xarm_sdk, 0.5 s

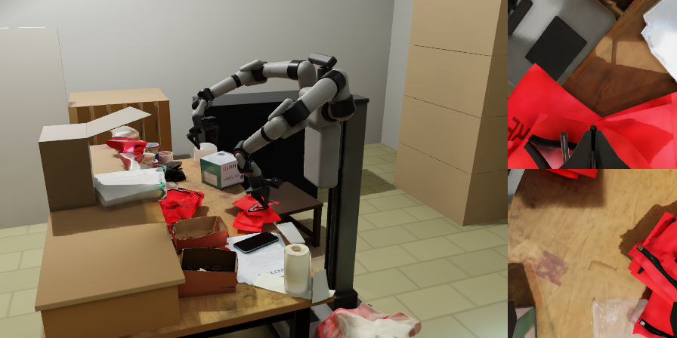R 431 -239 265, -18 47 -86, 93 36 0, 89. L 281 105 97, -29 14 -95, 74 65 -13, 3. Camera 880 1717 880, -30 -89 -34, -95 32 0
right.set_servo_cartesian([430.8, -239.2, 264.6, -180.0, -30.2, 111.0])
right.set_gripper_position(843)
left.set_servo_cartesian([281.3, 105.3, 97.3, -172.2, -17.1, 129.0])
left.set_gripper_position(24)

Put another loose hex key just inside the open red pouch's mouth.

right.set_servo_cartesian([430.8, -239.1, 264.8, -180.0, -30.2, 111.0])
right.set_gripper_position(850)
left.set_servo_cartesian([285.2, 94.3, 92.6, -172.8, -13.6, 130.1])
left.set_gripper_position(0)
